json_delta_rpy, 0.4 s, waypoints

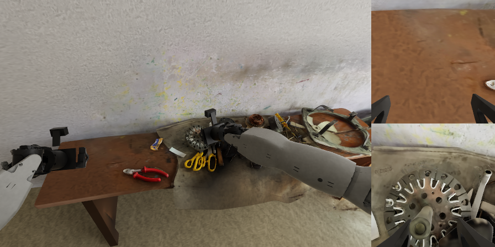R 744 -31 94, 67 39 -63, 47 -88 -6, 50. L 556 463 154, 62 5 -78, 10 -100 1, 89. Base. Camera 154 61 693, 74 0 -67, 0 -100 0

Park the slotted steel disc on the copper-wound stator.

{"right": {"position": {"x": 12.4, "y": 6.7, "z": 1.5}, "rotation": {"roll": 0.4, "pitch": -0.9, "yaw": 0.0}}, "left": {"position": {"x": -0.1, "y": -0.1, "z": -0.2}}, "base": {"forward": -0.1, "left": 0.0, "turn_left": 0.0}}
